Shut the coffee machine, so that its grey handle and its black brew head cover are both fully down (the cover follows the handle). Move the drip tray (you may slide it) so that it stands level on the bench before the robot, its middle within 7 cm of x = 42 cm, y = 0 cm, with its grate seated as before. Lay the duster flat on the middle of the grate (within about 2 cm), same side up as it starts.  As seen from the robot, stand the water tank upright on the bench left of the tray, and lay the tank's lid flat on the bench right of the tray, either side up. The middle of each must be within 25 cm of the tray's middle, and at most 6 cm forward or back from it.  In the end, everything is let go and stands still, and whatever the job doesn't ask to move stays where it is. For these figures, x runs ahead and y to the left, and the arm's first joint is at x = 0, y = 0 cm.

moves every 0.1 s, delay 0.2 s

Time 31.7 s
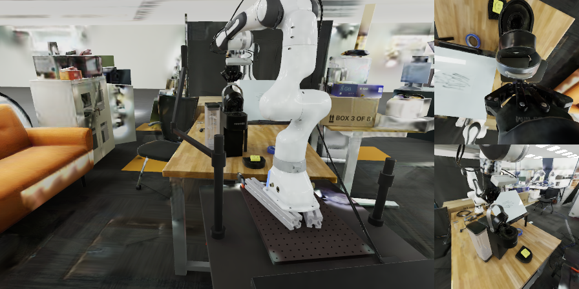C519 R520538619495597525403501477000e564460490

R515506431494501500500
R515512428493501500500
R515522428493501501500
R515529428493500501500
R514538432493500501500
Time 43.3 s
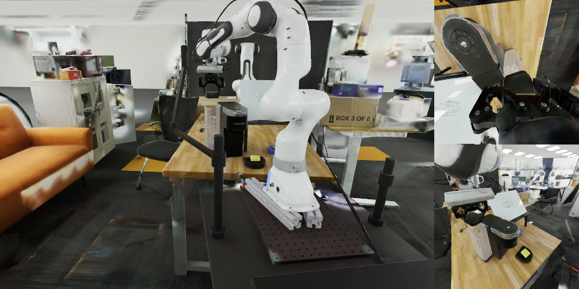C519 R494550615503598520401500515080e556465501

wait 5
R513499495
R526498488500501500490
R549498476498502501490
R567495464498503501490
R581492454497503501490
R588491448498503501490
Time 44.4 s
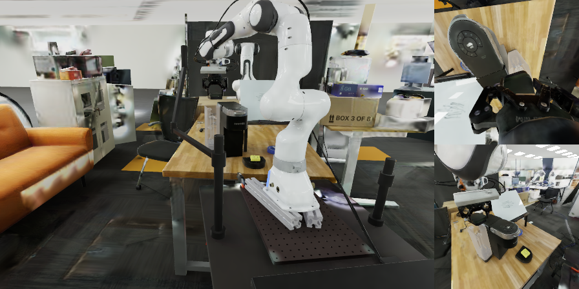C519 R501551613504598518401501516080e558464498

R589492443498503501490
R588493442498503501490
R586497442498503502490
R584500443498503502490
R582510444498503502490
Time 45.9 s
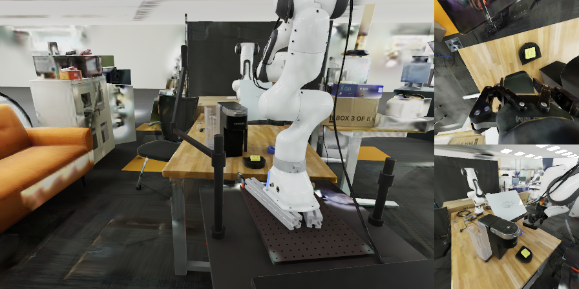C519 R583582573502599510405498530080e574456466

R526594493502500497490
R521590495503500497490
R516586498504500497490
R510572500504500498490
R504560502503499498490
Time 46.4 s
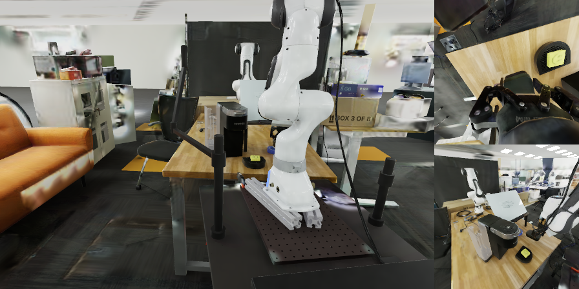C519 R593618569505599515405500531080e576462495

R500543506
R499530509503499499490
R498520509
R498513508
R499508506
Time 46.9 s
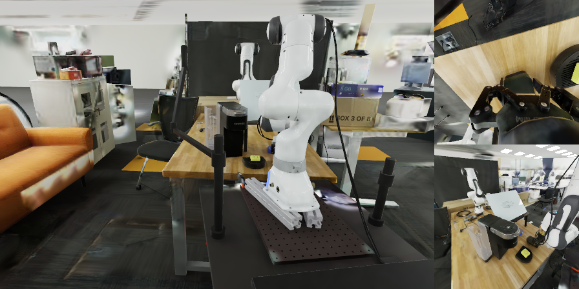C519 R594634568507598518405501531080e578472515

R499504506
R498502505501500501514
R498501504501500501508
R498501504501500501508
R498501503
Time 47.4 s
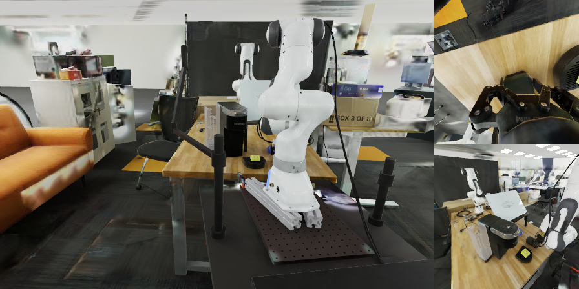C519 R594636568507598519405501531086e579475518

R499502502
R499502501
hold
hold
hold
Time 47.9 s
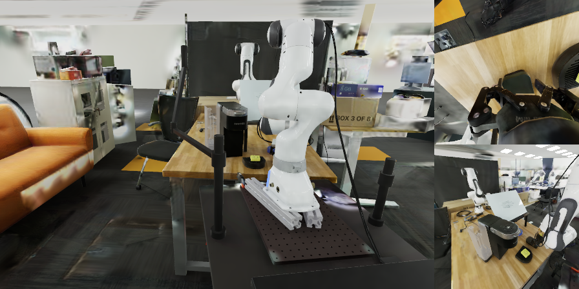C519 R594636569506598520405500531088e580475518

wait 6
R500485499
R500471499
R494447500495497501500
R488427496489495503500
R480408496488493503500
R473396498490491503500
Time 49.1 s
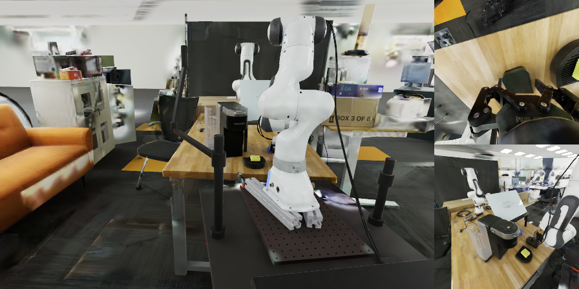C519 R594630571505599516404500529088e578470509

R467392497494490502488
R465395495498490501488
R465399494500490500484
R465403494501490499493
R462407498501490498487
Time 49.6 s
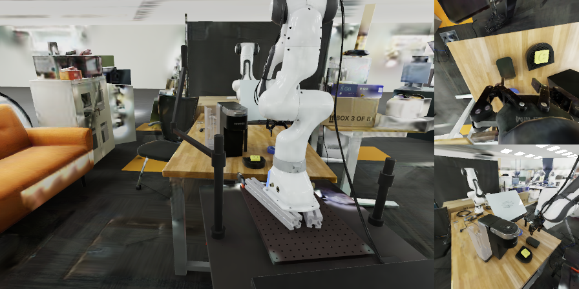C519 R583593575501599511402499518075e574457478

R459410501501490498493
R451420508502490498489
R444428514502491498494
R435445522502492499489
R428458528501493500494
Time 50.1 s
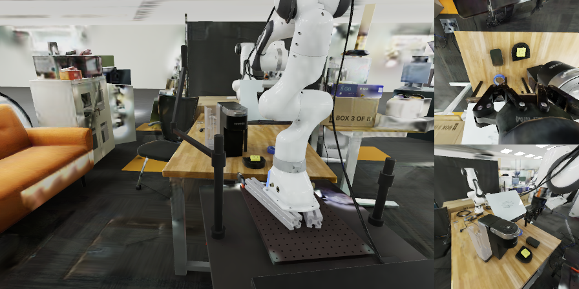C519 R568563578500599516400499505059e572456457

R423475534501494500493
R422487539500495500500
R421500543500496500500
R421507547501496500500
R421511550502496500500
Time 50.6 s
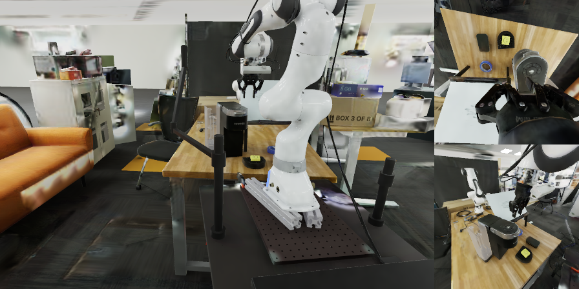C519 R541548588498597522400500492048e570456461

R422513552503496500500
R423512553503496499494
R423511554504496499494
R425510553504497499493
R427510551504497499500
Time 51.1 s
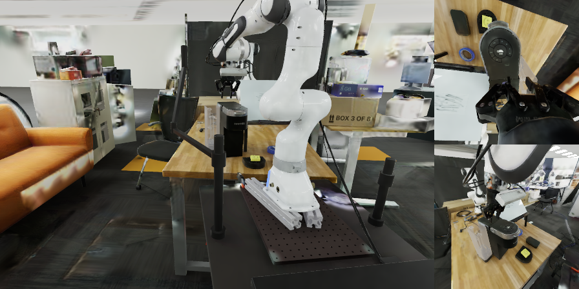C519 R511551603494596526402499482044e564458482

R439509544503498499500
R451507538503499499500
R470504527
R485501517502502498500
R495498510501503498500
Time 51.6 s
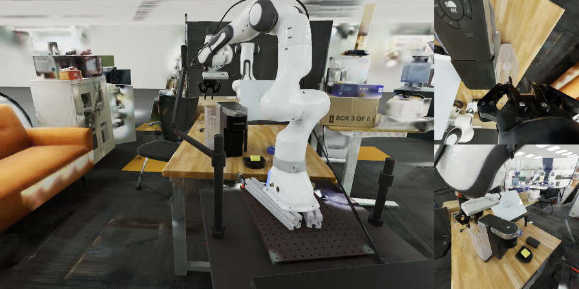C519 R486555618491595529403498475039e556465500

R500497505501503497500
R501497502501503497500
R502498501500503497500
R502500500500503497500
hold
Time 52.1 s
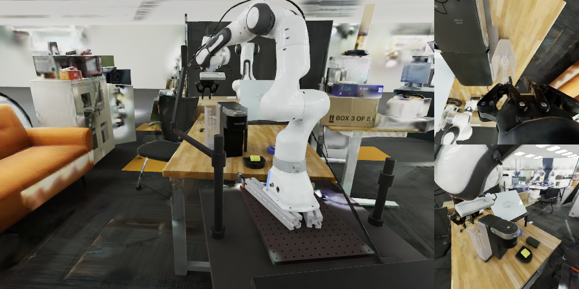C519 R484555621491595530403499476039e554467504

R502501500
hold
hold
hold
hold
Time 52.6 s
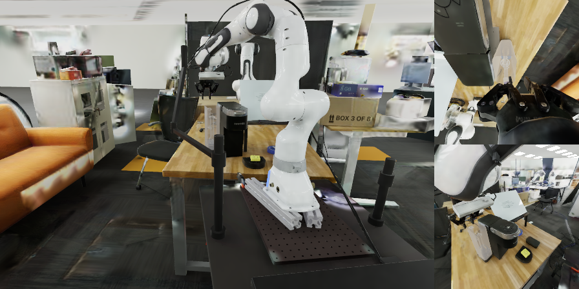C519 R484555621494595530402501478039e554467504

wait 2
R499511506
R498522513
R497534518
R495541522
R494538520
R494533516
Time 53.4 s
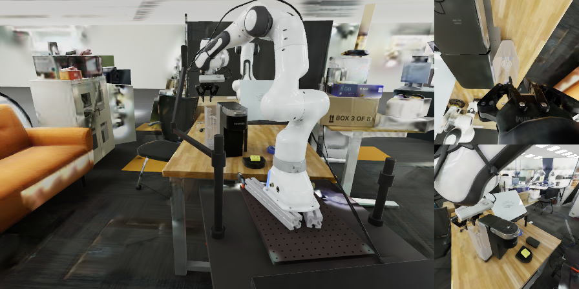C519 R485560622495596529402502478039e553469507

R494524511502499503500
R494517508502499503500
R495510506502500502500
R497507506
R497503505
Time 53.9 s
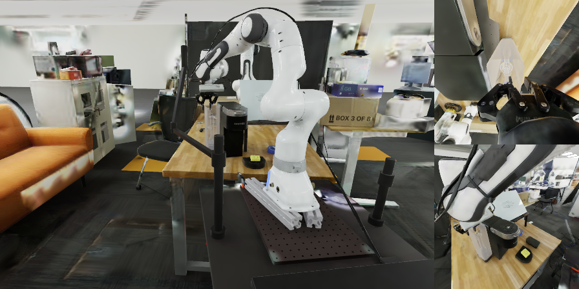C519 R484573626495596528403501478039e551474513

R497501505502500502500
R497500505502500502460
R497499504502500502460
R497499504502500502463
R497499504502500502473
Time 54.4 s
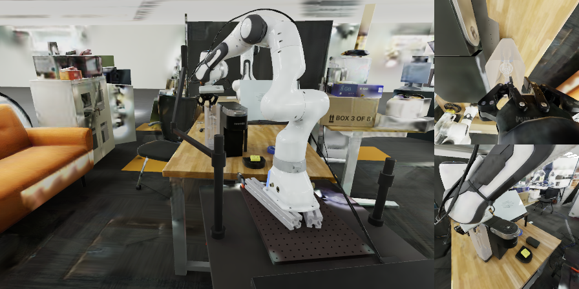C519 R484574626495596528403502478031e550474514

R498500503502500502483
R499501502501500501493
R500501501501500501495
R501501500501500501495
R501501500500500500495
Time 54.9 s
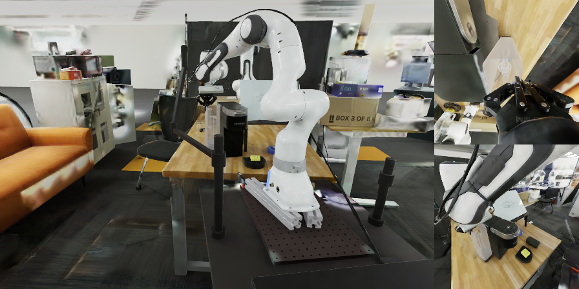C519 R483573627494595530402500478004e550474514

R502501499
R502501499
R502501499
R502501498
R502490498
R502479498
R502468498
R502456498
R501457498
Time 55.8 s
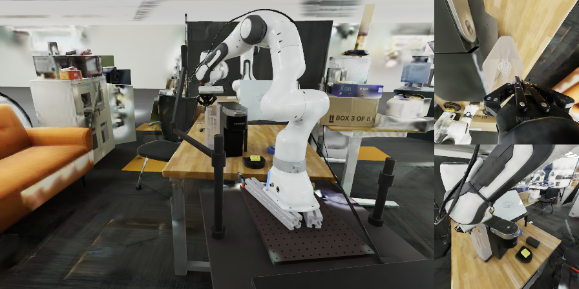C519 R483573628493595530402500478004e550474514

R500462497
R500471496
R500477496
R500482496
R499488497
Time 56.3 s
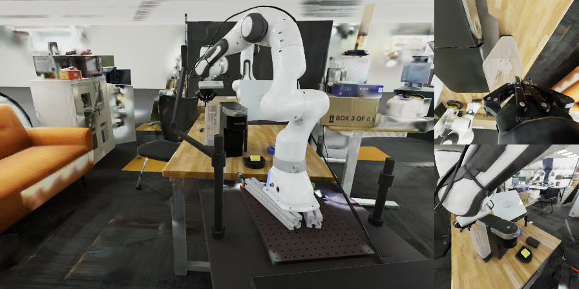C519 R484566628494595530402501479004e551473512

R499495498
hold
R498503500
R499504501
R499504501
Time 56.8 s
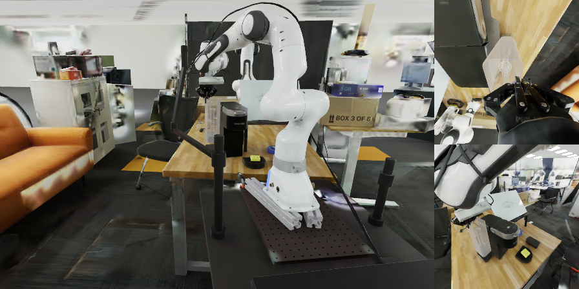C519 R484562627494595530402501478004e551471510

R499504501
R499503501
R499502501
R499501502
R499500502
R500499502
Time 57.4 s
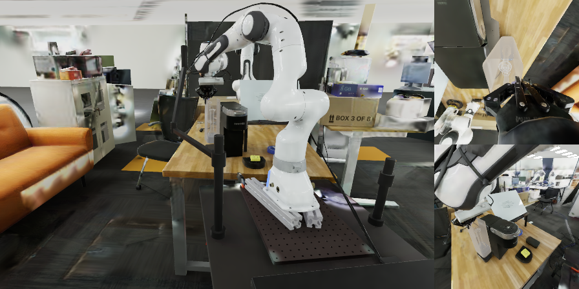C519 R484563627494595529403501478004e551472511

R499499502
R499499502
R499499502
R499499502
hold
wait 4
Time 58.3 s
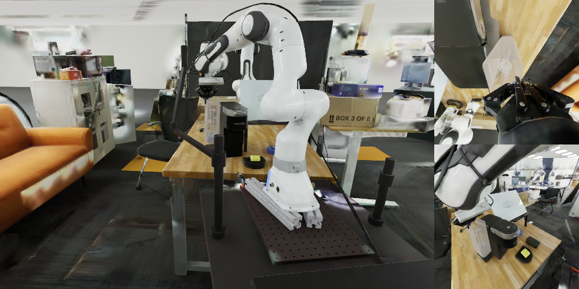C519 R484562627494595530402500478004e551471510

R500500492
R500500483
R502500466
R504500449
R508499431
R512497419
R516496412
R519497409
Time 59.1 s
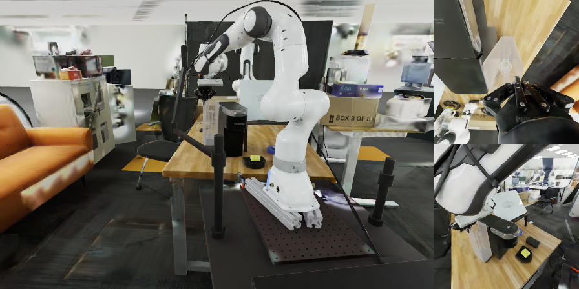C519 R482564618492595529403500476004e553468505

R523502411
R525507414501503500495
R527515421502503500495
R527521427502503500495
R524524438501503500495
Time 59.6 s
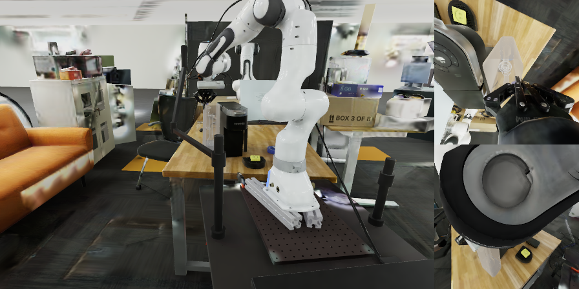C519 R485566588493596529403500475004e558459485

R521524448
R516524464
R512524476
R509517485
R508509491
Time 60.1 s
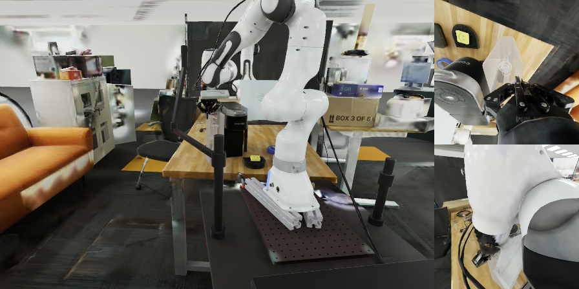C519 R490576572493596528403500476004e561457476

R506503494
R505500496
R505500497
R505500497
R505500496
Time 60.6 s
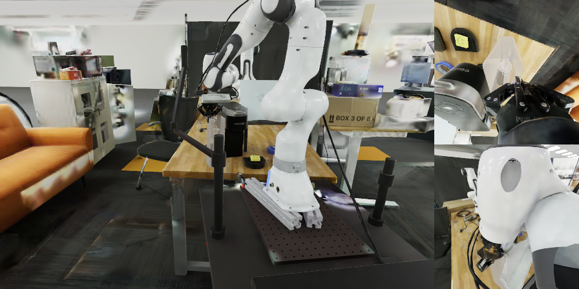C519 R490578570493596528403499477004e561457476

R504499497
R503498497
R502497498
R501498499
hold
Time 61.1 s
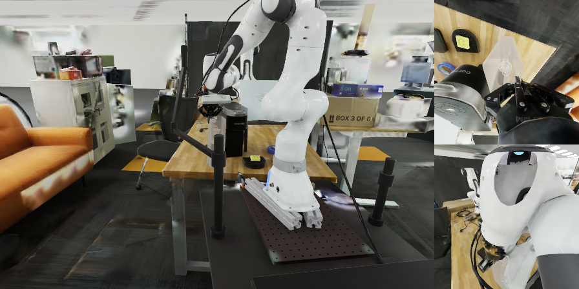C519 R491578570493595529402500478004e562457475

hold
hold
hold
hold
R499505501
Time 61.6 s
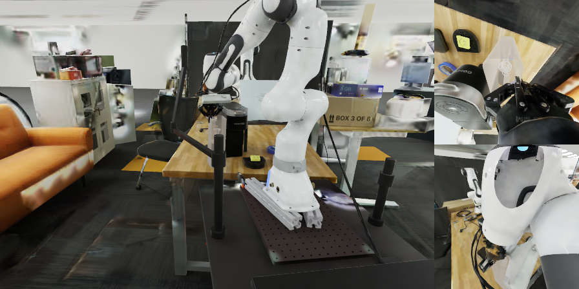C519 R492578569493595530402500478004e562457474

R499510501
R499512501
R498513501
R498510502
R498507503
R498504503500500501531
R498503503500500501531
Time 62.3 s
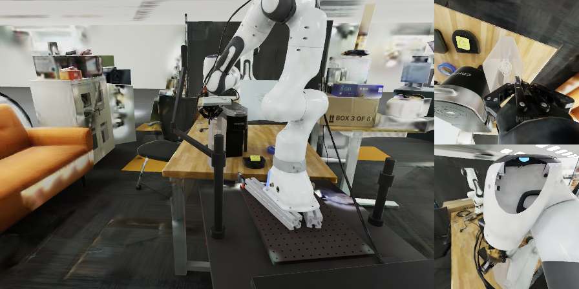C519 R492580569494595530403501478004e562457475

R498503503500500500529
R501505501499500499519
R501506500499500499510
R501506500
R501506500
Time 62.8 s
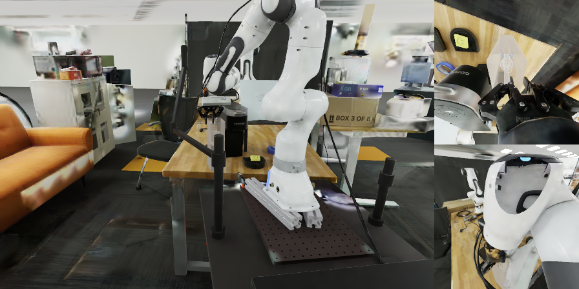C519 R491580570493595531403500477035e561457476

R501505500
R500504500
hold
hold
R498499501
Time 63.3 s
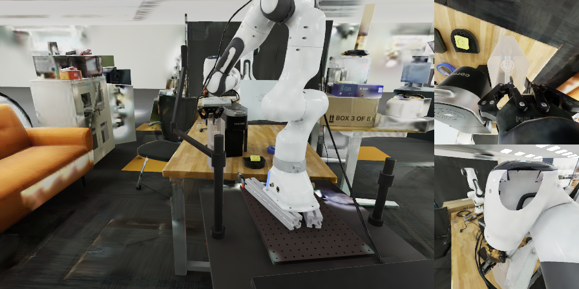C519 R492581569493595530403500477035e561457476

hold
hold
hold
hold
hold
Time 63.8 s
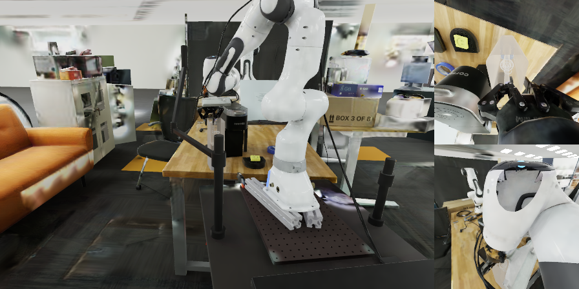C519 R491581570493595530403500477035e561457476

R501487499
R501474499
R503457496500500500507
R505444491499500500507
R512440477499499500532
R518442465499498500526
R522451460499498501540
R524460459499498501533
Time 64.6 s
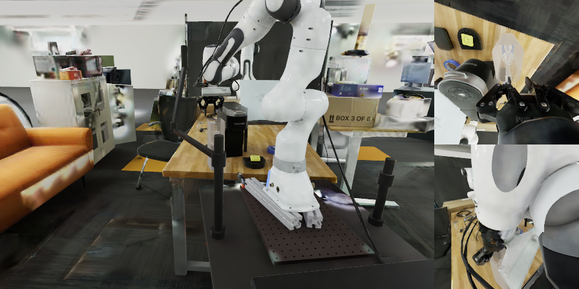C519 R492567570495595531402501480049e565456468

R519476467499497501524
R513488475499497502515
R507498482498497502505
R504503487497497502500
R502503489497497502500
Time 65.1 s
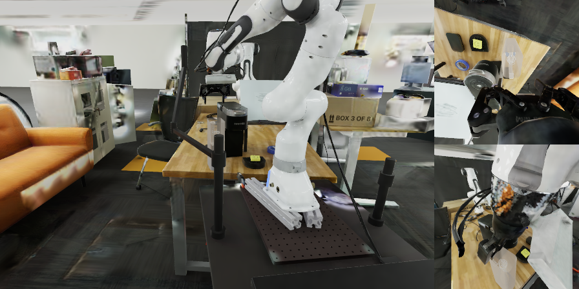C519 R498554562495594533402502480088e572457453

R501502490497497502500
R501501491498498502500
R501499493
R501499496
R501499498
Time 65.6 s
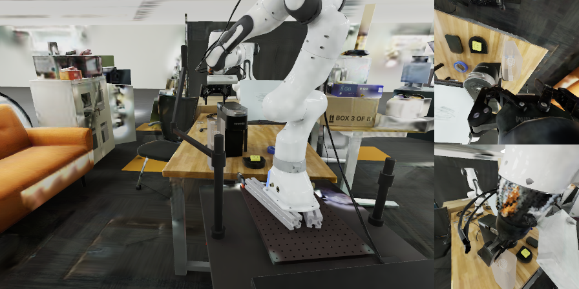C519 R498555560493595530403500478088e574457452

hold
hold
hold
hold
hold
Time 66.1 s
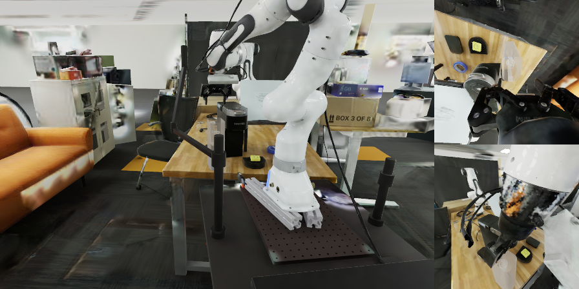C519 R499555559493595530403500477088e575458451

hold
hold
hold
hold
hold
